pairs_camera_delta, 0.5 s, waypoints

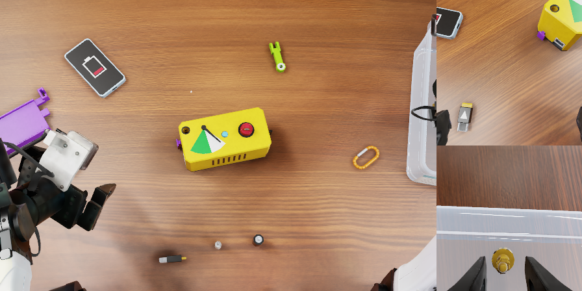R 463 -25 926, 49 35 80, -14 94 -32, 28. L -213 45 776, 33 -29 90, 85 50 -15, 93. Camera 906, 1 -31 -95

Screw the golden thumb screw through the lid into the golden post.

R: position x=+1 y=-1 z=+3 rotation rx=+0.8 ry=-0.8 rz=+0.1 grip=-1 | L: position x=+0 y=+0 z=+0 grip=+1
